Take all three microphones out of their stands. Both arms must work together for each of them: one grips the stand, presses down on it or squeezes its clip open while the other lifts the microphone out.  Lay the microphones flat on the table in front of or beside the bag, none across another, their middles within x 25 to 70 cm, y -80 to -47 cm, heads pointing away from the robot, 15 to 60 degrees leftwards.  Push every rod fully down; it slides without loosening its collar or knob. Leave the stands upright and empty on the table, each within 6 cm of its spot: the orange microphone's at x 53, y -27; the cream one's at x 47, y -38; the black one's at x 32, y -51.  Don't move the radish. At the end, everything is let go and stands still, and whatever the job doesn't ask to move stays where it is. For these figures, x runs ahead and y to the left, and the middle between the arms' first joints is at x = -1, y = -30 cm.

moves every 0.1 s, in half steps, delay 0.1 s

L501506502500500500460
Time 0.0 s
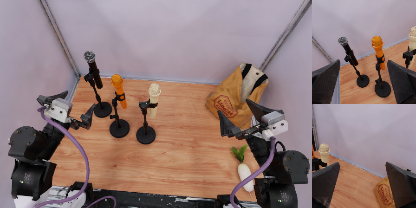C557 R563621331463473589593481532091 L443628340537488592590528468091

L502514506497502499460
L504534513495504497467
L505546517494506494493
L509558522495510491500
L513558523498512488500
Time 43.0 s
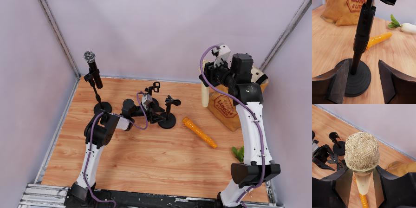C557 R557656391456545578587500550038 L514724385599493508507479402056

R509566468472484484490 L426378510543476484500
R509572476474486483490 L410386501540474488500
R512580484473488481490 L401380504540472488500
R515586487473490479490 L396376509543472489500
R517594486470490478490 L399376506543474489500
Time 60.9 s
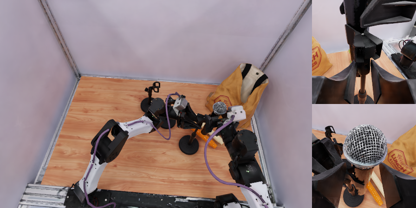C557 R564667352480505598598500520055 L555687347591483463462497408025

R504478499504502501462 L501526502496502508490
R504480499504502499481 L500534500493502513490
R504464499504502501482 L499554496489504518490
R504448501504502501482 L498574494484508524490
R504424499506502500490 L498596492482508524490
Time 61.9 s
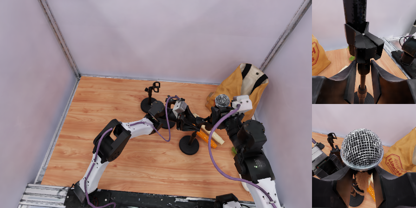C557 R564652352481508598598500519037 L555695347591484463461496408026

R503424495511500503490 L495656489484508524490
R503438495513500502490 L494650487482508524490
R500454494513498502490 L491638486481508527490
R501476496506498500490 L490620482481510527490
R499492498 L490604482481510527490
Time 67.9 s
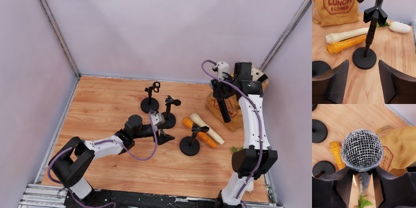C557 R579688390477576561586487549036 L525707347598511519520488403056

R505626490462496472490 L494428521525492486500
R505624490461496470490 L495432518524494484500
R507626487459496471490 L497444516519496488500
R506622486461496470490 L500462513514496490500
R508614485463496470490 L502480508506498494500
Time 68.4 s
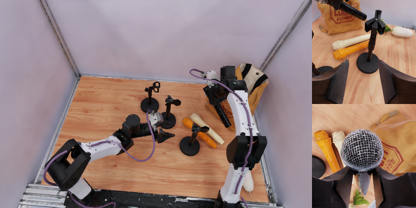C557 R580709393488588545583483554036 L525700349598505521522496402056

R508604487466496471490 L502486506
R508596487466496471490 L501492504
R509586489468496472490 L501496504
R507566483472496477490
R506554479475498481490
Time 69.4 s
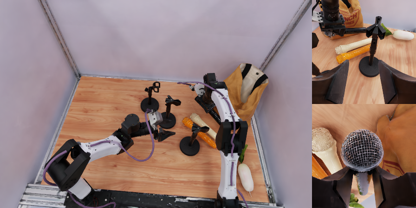C557 R582733396506596526577479560036 L525697349598502522522498402056

R501520470482498489490 L500504500
R499520471482498489490 L500506500
R498524473482496489490 L500504500
R499530471480496489490 L500504500
R501526468481498491490 L500504500
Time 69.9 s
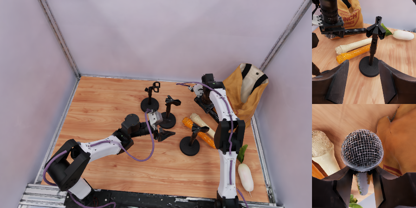C557 R582736397509597524576478561036 L525697349598502522522498402056

R501518468483498493490 L500504500
R499510469485498492490 L500504500
R499506469486498494490 L500504500
R499506469486498494490 L500504500
R499506469486498494490 L500504500
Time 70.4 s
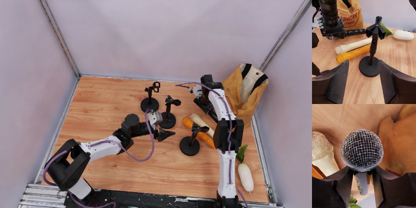C557 R582738396510597522576478561036 L525697349598502522522498403056

R498506473488498495490 L500504500
R498506480491500497490 L500504500
R500504487493500498490 L500504500
R503504491 L500504500
R503504497 L500504500
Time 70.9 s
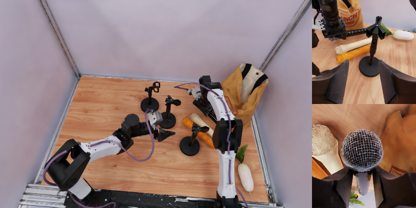C557 R582738393512598517575480563036 L525697349598502522522498403056

hold
hold
hold
hold
R501498504
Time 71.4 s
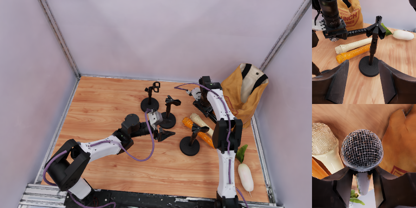C557 R582738392512598516575480564036 L525697349598502522522497403056

R501498504
R501498504
R501498504
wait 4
R498504501
R498508501
R499518503
R500528500
R499542498
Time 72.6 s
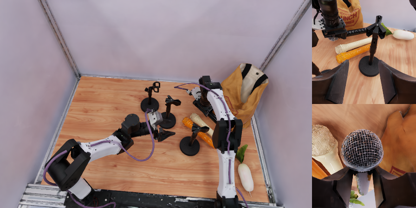C557 R582738394512598518575479563036 L525698349598502522522497403056

R500554494
R500550494
R499546496
R499536496
R498530494
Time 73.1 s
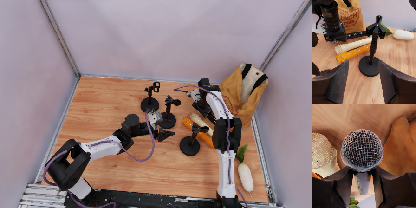C557 R582744394512598518575479563036 L525698349598502522522497403056

R500524492498500501514
R501522489496500499513
R500520487496500499511
R501514489
R501508489
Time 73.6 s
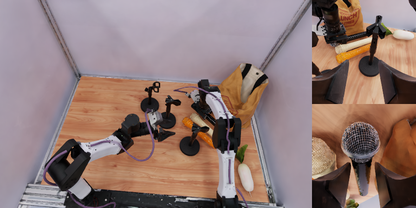C557 R582746394512597519575479563048 L525698349598502522522497403056

R501500489
R498472488
R498446488497500503500
R497416482501502510500
R495394476503502518500
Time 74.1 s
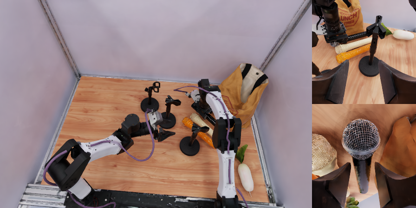C557 R582742394512598518575479563048 L525698349598502522522497403056

R489390457505502530500
R488374449511504541500
R488368449517506547500
R484378442516506552500
R480410450512502546500
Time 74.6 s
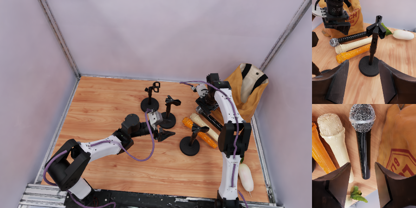C557 R582724388495597525579488560048 L525698349598502522522497403056

R474440456506500540500
R473464468503498530500
R476478478501498523500
R482482483501500516500
R487480485502500512500
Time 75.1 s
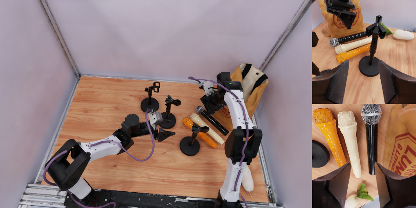C557 R580719384482595527580499560048 L525698349598502522522497403056

R491480486501502510500
R493480485502502508500
R494480487502502508500
R495484491
R497490497
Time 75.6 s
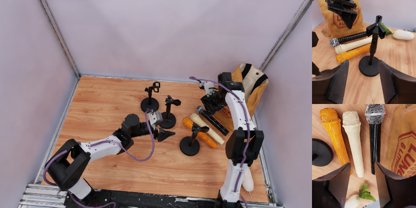C557 R579716383479594528580501560048 L525698349598502522522497403056

hold
R500506500
R500506500
R502506499
R502506499
R502506499
R502506499
R502506499
R500506500
R502506499
R500506500
R500504500
R503504501
R501504502
R501504502
R501504502
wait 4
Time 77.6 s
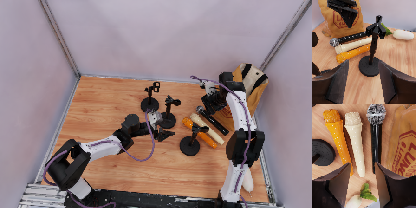C557 R578716382478593528581502559048 L525698349598502522522497403056

done
